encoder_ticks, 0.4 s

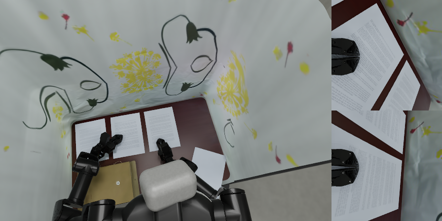R joints 0 -14 45 -97 -23 22 -29, 430 28 12, 80 26 -54, 30 -95 0, 0. L joints 1 44 -15 -89 24 19 -28, 476 285 12, 61 -49 -63, -63 -78 0, 0. Camera 70 -3 1301, 41 -2 -91, -8 -100 -1
2044,1893,2563,941,1790,2299,1712,0,2062,2549,1881,1037,2325,2264,1730,0

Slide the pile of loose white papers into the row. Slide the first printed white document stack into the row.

2028,1883,2587,947,1766,2297,1692,0,2065,2551,1882,1040,2325,2269,1732,0
